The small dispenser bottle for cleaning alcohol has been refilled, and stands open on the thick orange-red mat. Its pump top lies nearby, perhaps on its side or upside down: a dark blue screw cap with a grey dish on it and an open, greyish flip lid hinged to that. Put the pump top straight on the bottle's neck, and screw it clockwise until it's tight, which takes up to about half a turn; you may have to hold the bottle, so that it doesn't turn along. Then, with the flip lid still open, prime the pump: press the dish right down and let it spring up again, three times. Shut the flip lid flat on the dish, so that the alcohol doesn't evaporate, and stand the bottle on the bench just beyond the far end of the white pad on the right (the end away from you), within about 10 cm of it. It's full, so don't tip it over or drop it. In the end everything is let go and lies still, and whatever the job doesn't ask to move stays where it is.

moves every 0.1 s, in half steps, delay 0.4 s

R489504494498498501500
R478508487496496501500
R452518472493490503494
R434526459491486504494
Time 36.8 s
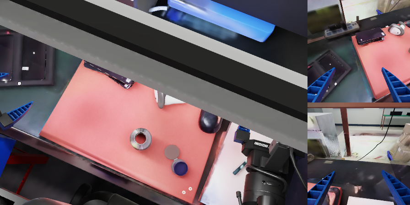C577 R575699288526526593596500473103e543689157 L411704307560558555568499427102e385681207

R417536447489482504491
R406544438487480505494
R402552433485480506491
R404554433486480508493
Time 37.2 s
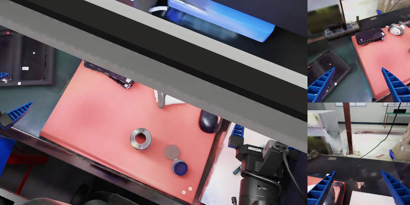C577 R567702283521530593598500478097e542686151 L411704307560558555568499427102e385681207

R407558434488480507491
R409562433487482505494
R412568430485482506492
R414566429488482507494
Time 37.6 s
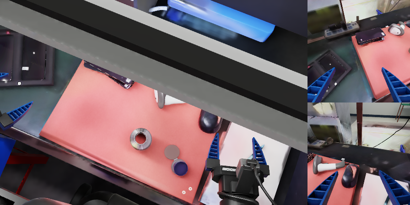C577 R548711271506539592600502492087e540678140 L411704307560558555568499427102e385681207

R425562437489484504493
R433558445489486504500
R454540460493492503500
R470526473494494502500
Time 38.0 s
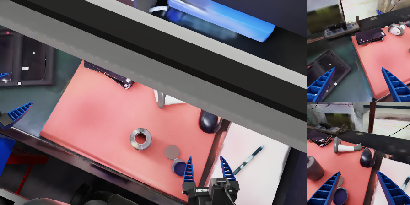C577 R531722258493545589600506505076e539670132 L411704307560558555568499427102e385681207

R487512488
R494504496
hold
hold
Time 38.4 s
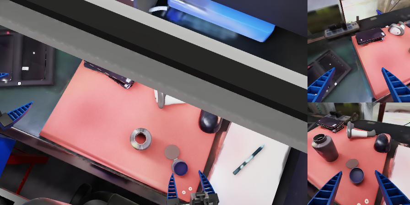C577 R521731250486550586599508511073e539666129 L411704307560558555568499427102e385681207

R497510503
R497518508
R496534517501502502491
R493546526501502502491
R493544526500500500490
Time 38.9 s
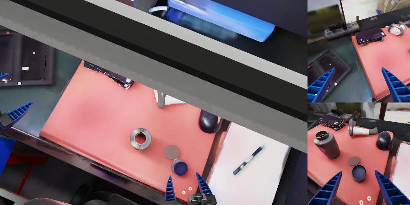C577 R520732249485550585599508512073e539667130 L411704307560558555568499427102e385681207

R493534526500500500494
R497522519500500500495
R497512514
R499506507500500500460
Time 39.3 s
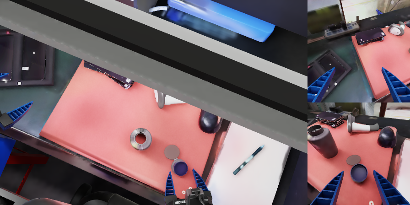C577 R519740253486550585599509511062e538672133 L411704307560558555568499427102e385681207

R497502503500500500460
R498500501500500500460
R498500501500500500460
R500500500500500500460
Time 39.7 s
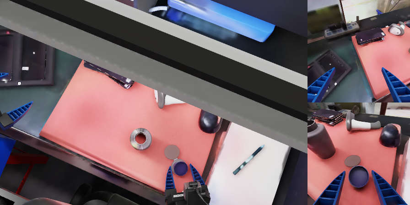C577 R519743256486550585599509511044e538676136 L411704307560558555568499427102e385681207

R500500500500500500460
hold
hold
hold
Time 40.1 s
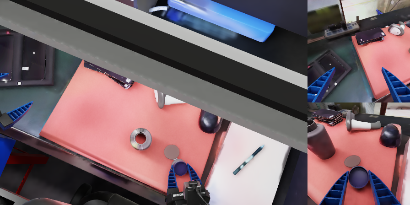C577 R519743256486550585599509511043e537676136 L411704307560558555568499427102e384680207

hold
R498490501501500502490 L512500497497502499500
R497478503504502505490 L523500493494504496500
R493456514511508517490 L552502484486512493500e468470502
R488442524518514529490 L573502477481516490500e456460509
R482430535529520546490 L594506465474522489492
R476428542537524561490 L607502460471524488492
R474430536540520568490 L615498459471528486491e459472555
R473428530541516572490 L614494457469528487495e457466565
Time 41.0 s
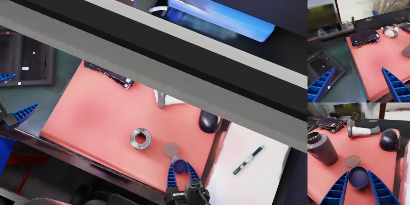C577 R518735259485542590598519507043e537676136 L420704304566559547564489424102e381677209

R472430517543508571490 L610496452465528488493
R471430509543502571490 L611490454467528487495
R471432498545494570490 L610486452465530488493e488486600
R472430490547488570490 L607484451465530488495e496484609
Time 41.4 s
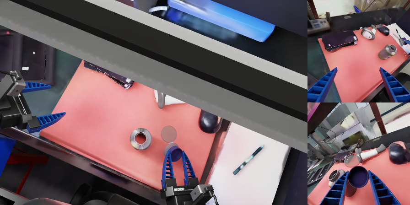C577 R513719267488507599578562505043e538679141 L441704296578559521548466419091e374673219

R476442484542484561490 L603482450464532491492
R480450482538484552490 L603478450462532491494
R486466486527488535490 L603472450460534492492
R488480492515492522490 L600468449461536494494e568506617
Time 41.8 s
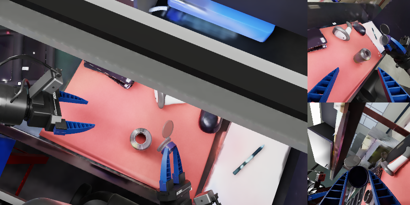C577 R508703266493469595536588532043e542686151 L464701286584553490528442424083e373672238

R496492495506496510490 L589468458465532494493e569500602
L573474467471528497500
L549482476480520497500
L533486485487512499500
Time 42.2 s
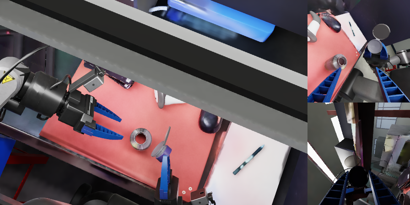C577 R506695263497449586508586551043e541691160 L484696275581540457508420440073e382674259

L514496492494506500500e507484523
L505498496e495482515
hold
hold
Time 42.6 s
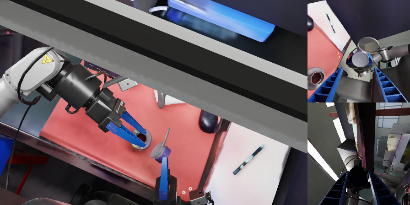C577 R505695263497449586507585551043e540692160 L494692271574532441499412452070e392675271

hold
L510504494499498503495
L522508485499498507495
L533510474500500506491
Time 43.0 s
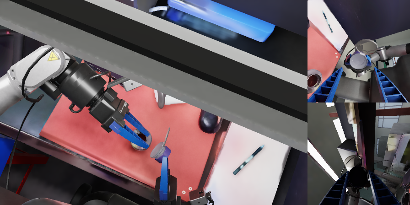C577 R505695263497449586507585552043e540692161 L496692270573531439498412453070e393673274

L539512469500502506493e516494517
L529510476500502504494e510492515
L517508483
L508504493502500499488
L502500495501500497488
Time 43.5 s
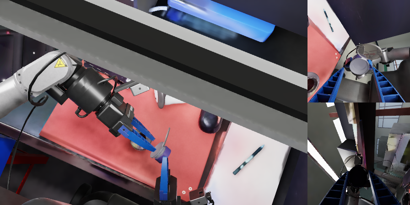C577 R505695263497449586507585552043e540692161 L502694266572533440503411454060e395673275

L499500498500500500488
L500500500500500500488
L500498500500500500494
L500498500500500500494
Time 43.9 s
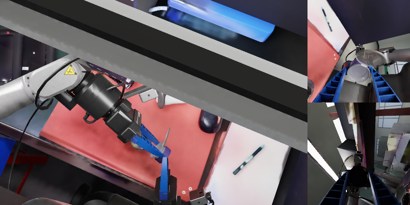C577 R505695263497449586507585551043e540692161 L504695264572534439503411454048e396673276

L500500500500500500494
L500500500500500500504
hold
hold
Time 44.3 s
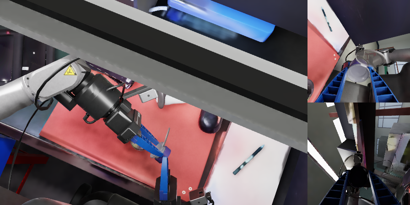C577 R505695263497449586507585551043e540692161 L504695264572534440503411454047e396673276

R500500500500500500525
R500500500500500500525
R500500500500500500521
R500500500500500500505
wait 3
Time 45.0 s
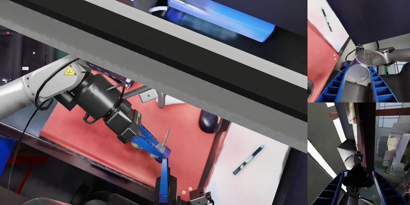C577 R505695263497449586507585552066e540692161 L504695264572534440503411454047e396673276

R500506489 L495500504504502500500
R500514478499500498500 L492500507509504501500
R496536467493504481500 L488508513524508501500
R493552462487508467500 L486516514540514503500
R492568469480510444508 L487526511556524506500
R489578478477512425508 L488534509566532508500
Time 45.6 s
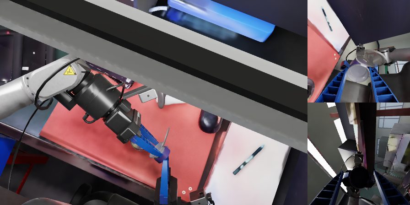C577 R506696261497448585508585552067e541691159 L503695265571536440503413452047e396671277

R490578491477512415509 L488534509568538509500e525448546
R487578499477508410505 L487532510567542512500e532444548
R485576510482502406506 L484530513564548515500
R481574516486496405500 L482528514561550519500
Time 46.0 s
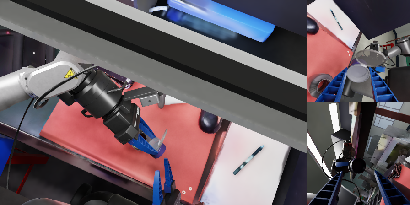C577 R503708255485462591544580540074e542688153 L500701268560560448497436423047e398666282

R481566523490492416505 L484522515558554522500
R483556522493490428500 L482518514553558524500e577436542
R488538520495492450500 L481512518547558526500e581430537
R493522514497496471500 L477512522544556530500
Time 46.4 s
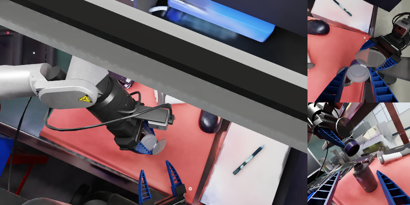C577 R498725257470491595588536532081e542684147 L497708271538586466473476407047e407656291

R497512508499498486500 L483512517535546527500
R500502504 L486514514526536522500e565436511
L490512513516522513500
L494510507507512508500
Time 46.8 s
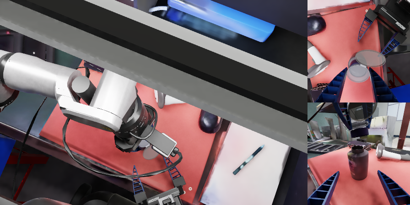C577 R495734260463508593593501537084e542684147 L492711274511599489439498421047e421645298

L499508503
L498504501e505482502
Le503480501
hold
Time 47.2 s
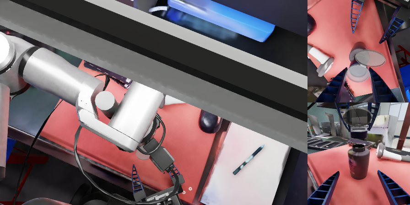C577 R495734261463509593593500537084e541684147 L490713276500600500427500432047e430637299

hold
hold
hold
R496502512 L500506496
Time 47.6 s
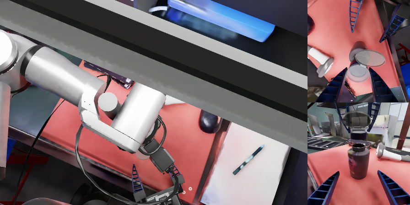C577 R495734261464509593593500537084e541684147 L490714276499600501426500433047e432636299

R493502525 L501514493
R485504543 L501522493
R479508556 L500526494500498500500e509478501
R474508560501500502493 L500524496e511468500
R475508555501500502493 L498518505
R480508540499498503494 L499514503
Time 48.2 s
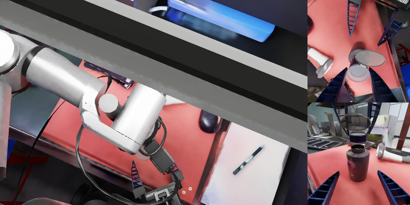C577 R494735266464509593593499536084e540686150 L490716276499600501426500433047e432635299

R487506527 L500510500e508476499
R494504511500500500460 L500506500e506476500
R494502502500500500460 L500502504
R499502498500500500460 L498502501
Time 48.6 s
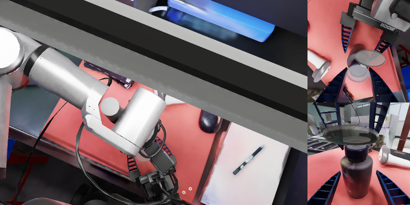C577 R490736277464509593593500536077e537691158 L490720275499600501426500432047e434632299

R500502500498500501460
R500502500498500501460
R501502497500500500460
R501500497500500500460
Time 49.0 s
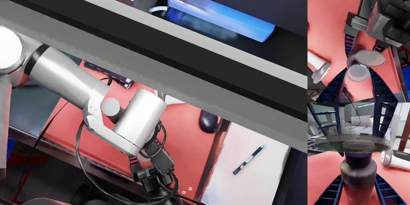C577 R489736278463509593593500537055e536692160 L491720275499600501426500432047e435630299

hold
hold
hold
hold
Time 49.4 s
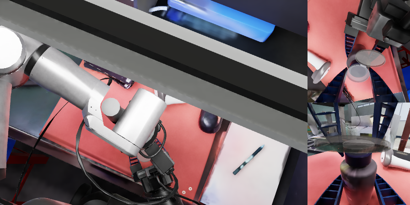C577 R489736278463509593593500537055e536692160 L491721275499600501426500432047e435630299

L498502501
L498506501
L500506500
Le502488499
Le502486499
hold
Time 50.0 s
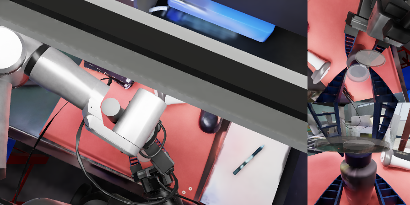C577 R489736278463509593593500537055e536692160 L491721275499600501426500432047e435630299

hold
hold
hold
L498500501500528500500
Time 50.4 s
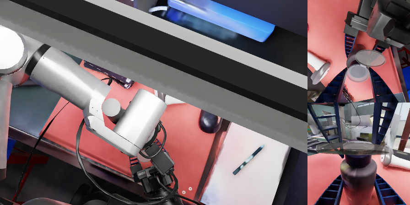C577 R489737278463509593593500537055e536692160 L491721275499600501426500432047e436629299

L498500501500556500500
L500500500500566500500
L500500500500566500500
L500498500499564498500
L500498500499564498500
L500500500500536500500
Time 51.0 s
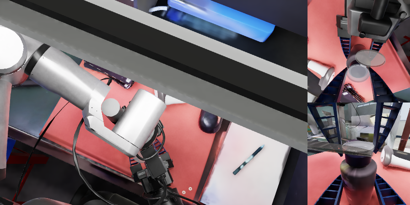C577 R489737278463509593593500537055e536692160 L491721275499600501411500454047e435629299

L500500500500508500500
hold
hold
L500500500500528500500
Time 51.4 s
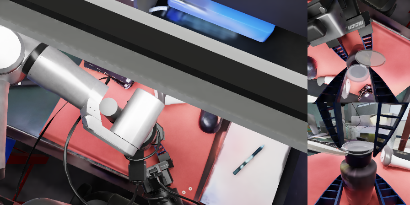C577 R489737278463509593593500537055e536692160 L490721275500600501400500499047e435628299

L500500500500556500500
L500498500500564500500
L500498500500566500500
L500498500500564500500
L500498500499564498500
